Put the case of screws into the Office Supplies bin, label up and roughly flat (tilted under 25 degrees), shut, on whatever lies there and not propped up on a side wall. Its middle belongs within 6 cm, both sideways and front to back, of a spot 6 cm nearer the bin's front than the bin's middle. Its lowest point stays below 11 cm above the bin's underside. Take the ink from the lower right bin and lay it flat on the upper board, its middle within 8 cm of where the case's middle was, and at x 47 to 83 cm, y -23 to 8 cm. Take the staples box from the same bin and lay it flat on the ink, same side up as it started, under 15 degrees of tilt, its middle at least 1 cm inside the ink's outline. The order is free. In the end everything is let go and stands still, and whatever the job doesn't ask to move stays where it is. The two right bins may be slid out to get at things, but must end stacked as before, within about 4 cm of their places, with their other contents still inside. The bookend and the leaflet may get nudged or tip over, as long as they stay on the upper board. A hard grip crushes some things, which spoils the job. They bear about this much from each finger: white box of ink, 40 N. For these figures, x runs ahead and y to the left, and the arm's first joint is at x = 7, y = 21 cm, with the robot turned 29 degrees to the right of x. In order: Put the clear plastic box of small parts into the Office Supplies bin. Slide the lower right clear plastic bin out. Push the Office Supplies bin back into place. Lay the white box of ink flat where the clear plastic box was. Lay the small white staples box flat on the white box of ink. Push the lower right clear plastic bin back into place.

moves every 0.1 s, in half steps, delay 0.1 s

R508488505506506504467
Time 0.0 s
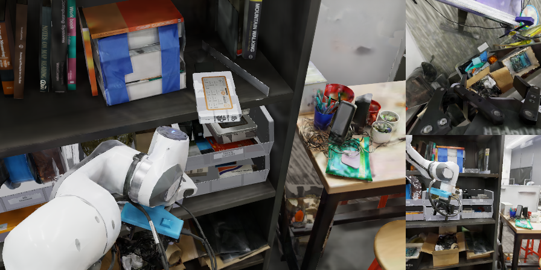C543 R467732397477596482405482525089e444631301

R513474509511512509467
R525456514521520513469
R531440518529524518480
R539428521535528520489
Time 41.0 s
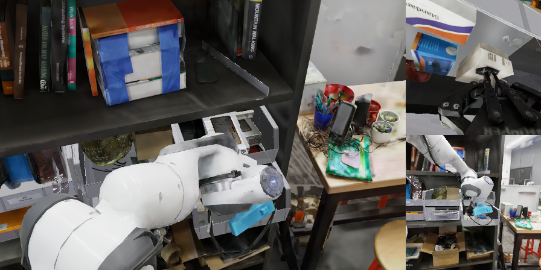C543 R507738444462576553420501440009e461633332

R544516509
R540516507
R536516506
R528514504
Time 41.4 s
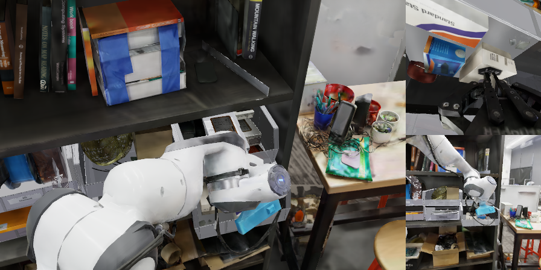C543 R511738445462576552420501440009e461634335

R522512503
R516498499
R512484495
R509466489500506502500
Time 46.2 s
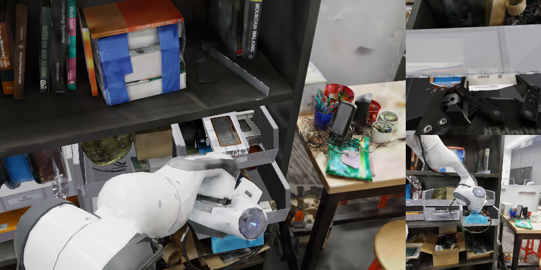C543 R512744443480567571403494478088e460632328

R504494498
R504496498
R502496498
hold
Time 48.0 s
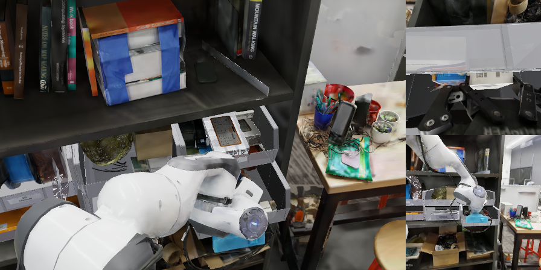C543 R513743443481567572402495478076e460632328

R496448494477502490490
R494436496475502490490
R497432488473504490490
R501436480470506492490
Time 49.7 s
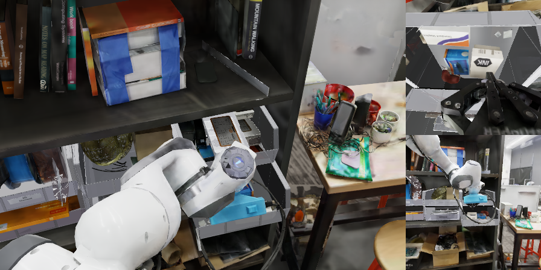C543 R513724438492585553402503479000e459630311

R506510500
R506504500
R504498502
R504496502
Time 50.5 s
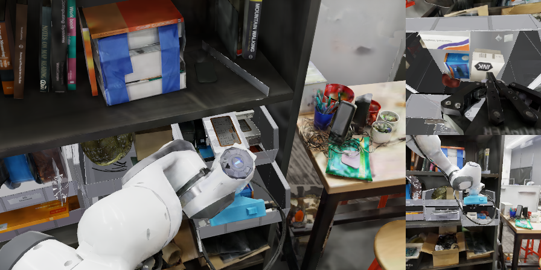C543 R513726438493586551402503480002e459630312

R488534527511478509506
R488540531511476509500
R490538531510476507500
R492530530510480507500
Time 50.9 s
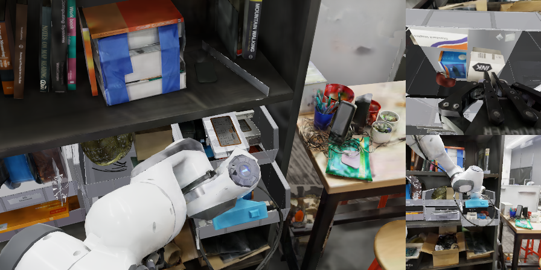C543 R512730440486583554404501473009e461631316

R494516524508484505500
R493512522508486505500
R493508520508486505500
R491508519510486507500
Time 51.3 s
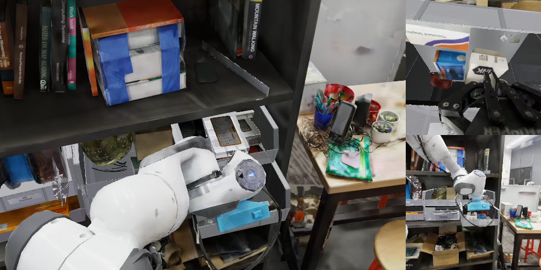C543 R512734443482582555405501467009e461631322

R491510519510486507500
R491512519510486505500
R493510518508488505500
R493504516506492504500
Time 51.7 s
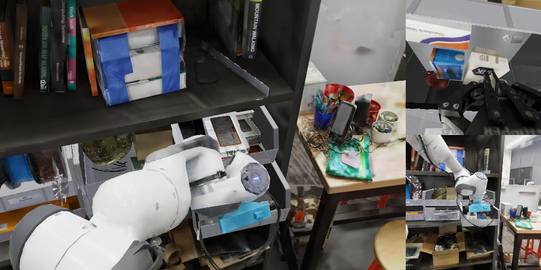C543 R511736444478580555407500463009e461632325

R495500514506494504500
R493496512506494502500
R493496510506494502500
R494496508506496504500
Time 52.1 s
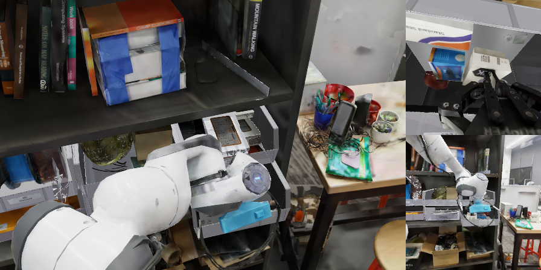C543 R511737445477580555408500462009e460632327

R496496506506496502500
R498498504
hold
hold
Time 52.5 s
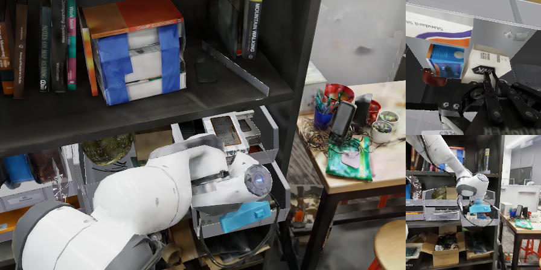C543 R510736446475578557408500460009e460632327

hold
hold
R500508500
R500516500
R502518498
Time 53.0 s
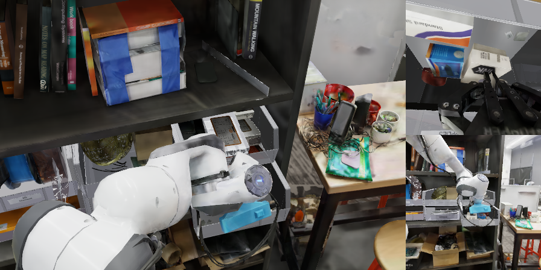C543 R510737446475578557408500460009e460632328

R504520496
R510514495
R514512493
R523512491
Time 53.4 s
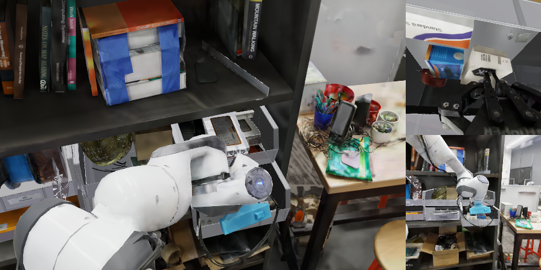C543 R510738446474578558409500460009e460632329

R531512490
R533512490
R533512488
R527512490
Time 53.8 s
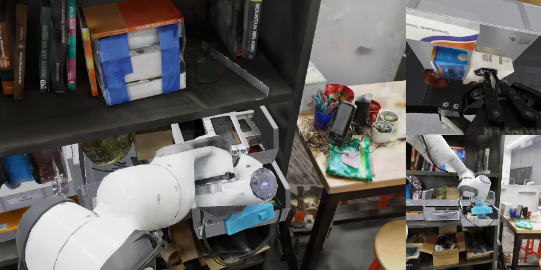C543 R513737446474577558409500459009e461633330

R521512491
R513502489
R509490489
R505468484498504500500
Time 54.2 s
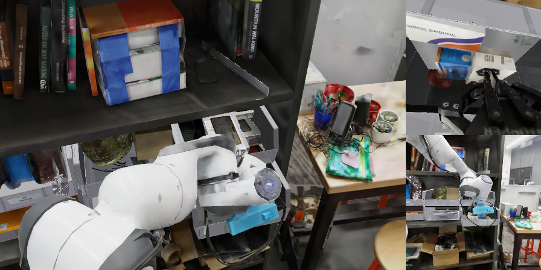C543 R515737446474577558409500460009e461633330

R499446480500508500500
R495454478508516505540
R491466477514526505540
R486488473516526505540
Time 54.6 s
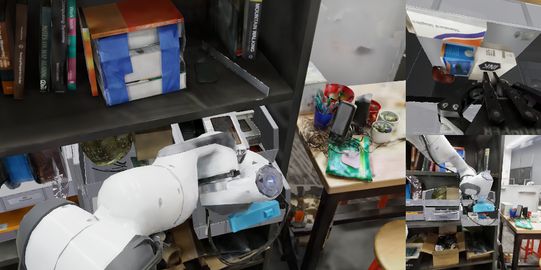C543 R517732445476576560407500463017e461632327

R478506473514526507540
R475512476514524507540
R477512481512520503540
R481506483508514501540
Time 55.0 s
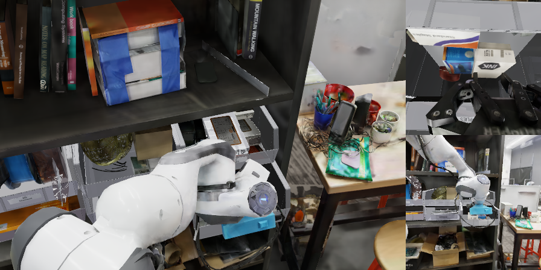C543 R517733444482571568403499475054e461631323

R483500485504508500531
R485496487504504498521
R487494487504502498512
R487494487
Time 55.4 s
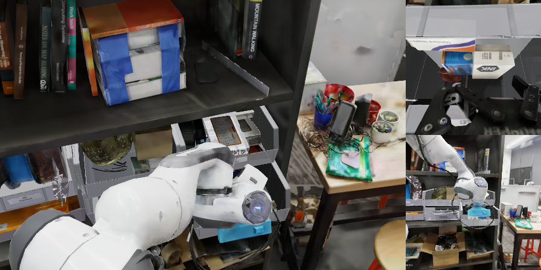C543 R516734443484569570402499479089e462631321

R485494487
R489494491
R492496495
R498500498
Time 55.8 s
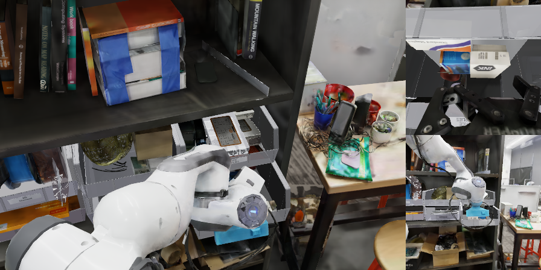C543 R514733442484568571402500479089e462631318

hold
R504504502
R504504502
R504504502
R504504502
R504504502
R504504502
R504504502
R504504502
R504502502
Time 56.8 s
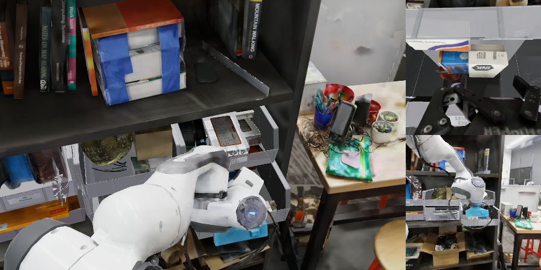C543 R514733441484568571402500479089e462631317

R504500502
R504498504
R504496504
R504496502
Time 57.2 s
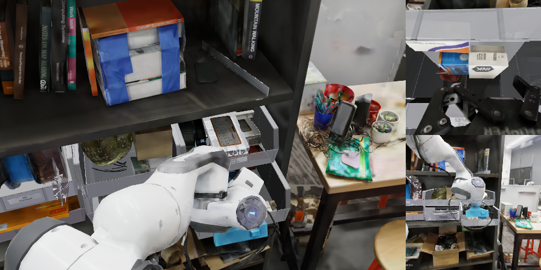C543 R514733441484569571402500479089e462631318

hold
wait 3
R497512508498502500500
R495522518498504500500
R495522518
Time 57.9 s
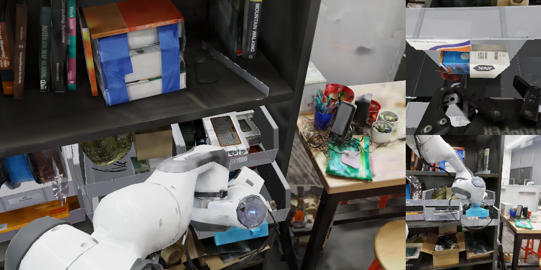C543 R514733442485569571402500479089e462631319

R497522520
R499518518
R501516514
R501514510
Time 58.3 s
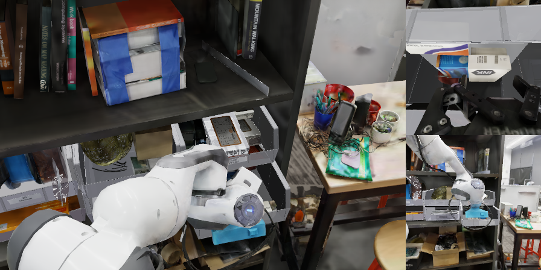C543 R513737444485570570402499480089e461631322

R501516508
R501516508
R500514506
R500514506
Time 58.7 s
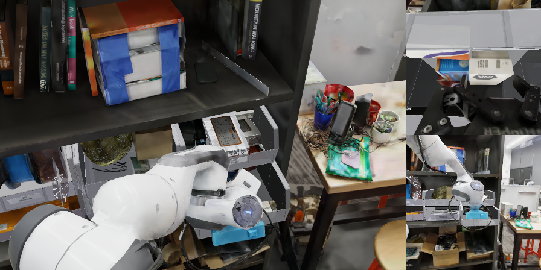C543 R514739444486570570402500480089e461632325

R500516506
R500516506
R498514506
R498508506
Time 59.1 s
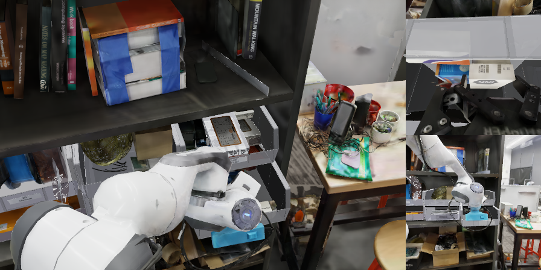C543 R514742444487570570402500481089e460632327

R497502508
R497496508506500504500
R495494508506500504500
R498496504
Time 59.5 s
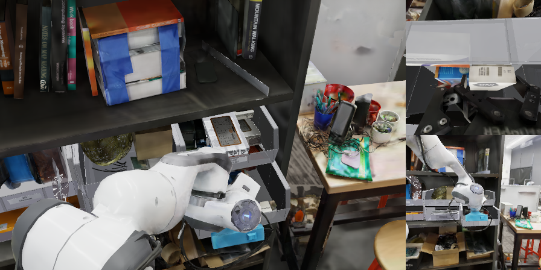C543 R514743445486570570402500481089e460632329

hold
hold
hold
hold
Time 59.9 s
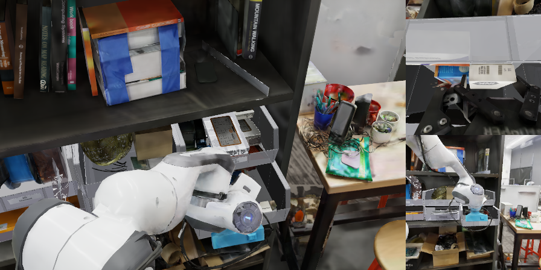C543 R514742445486569571402499481089e460632329

hold
R498506498502502498500
R498508498506502498500
R498510496504502498460
R498510494502500498460
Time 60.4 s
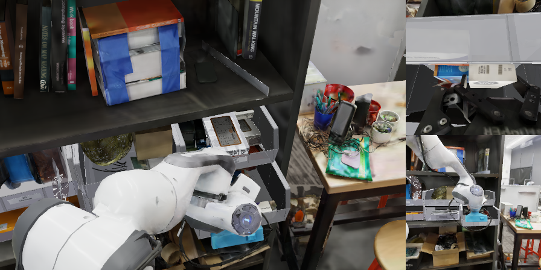C543 R514742446486567573402500482087e460632329

R497508492500500500460
R497506492498500500460
R497506492498500500460
R497506492498500500460
